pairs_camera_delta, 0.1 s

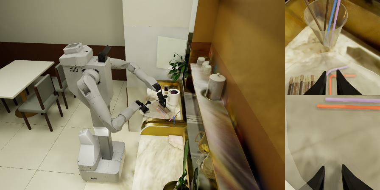R 63 187 2097, 56 43 71, 53 48 -70, 25. L 232 122 1968, 35 93 -13, -87 27 -42, 15. Base. Camera 1355, 0 -83 -56

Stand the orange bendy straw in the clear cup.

R: position x=-1 y=+2 z=+1 rotation rx=-0.6 ry=-0.2 rz=+0.6 | L: position x=-6 y=-2 z=+18 rotation rx=+7.1 ry=-2.5 rz=+2.9 grip=+1 | base forward=+0 left=+0 turn_left=+0.0
